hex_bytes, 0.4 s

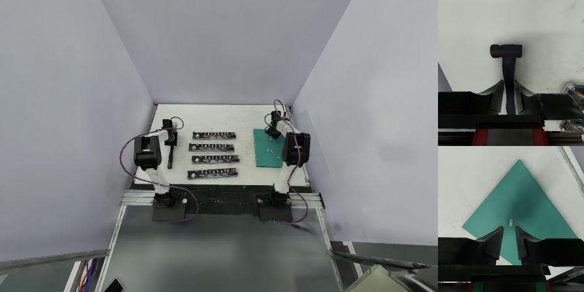R 369 906 610, 33 87 36, 68 5 -73, 26. L -350 947 569, -15 90 41, 99 16 2, 25. Camera 967, -1 86 50, 100 1 0

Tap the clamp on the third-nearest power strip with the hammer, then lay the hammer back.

800800800800800800AFA8187BC58C7DE7BE7E6FFF
